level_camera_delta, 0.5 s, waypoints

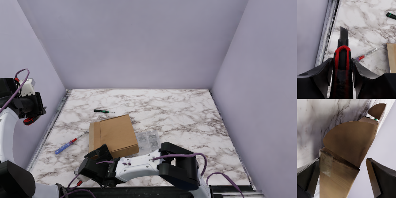R -194 725 322, -41 64 65, -38 -76 52, 80. L -502 548 444, -20 69 70, 96 0 28, 32. Camera 816, 1 71 70, 100 -2 0

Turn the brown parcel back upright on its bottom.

R494469504506501507499 L500500500500500500468
